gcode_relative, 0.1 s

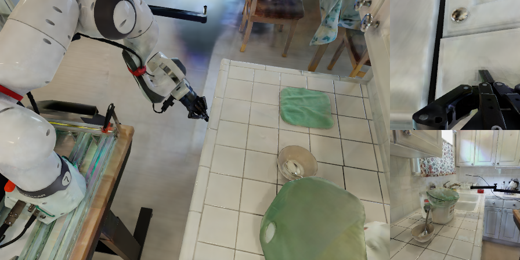R 373 465 -116, 67 -24 -70, 30 95 -4, 1. Camera 427 -226 831, -9 55 -83, 99 16 0

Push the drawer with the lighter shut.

G91 G1 X-0.2 Y0.1 Z-0.3 A0.0 B0.2 C0.0 S1.2
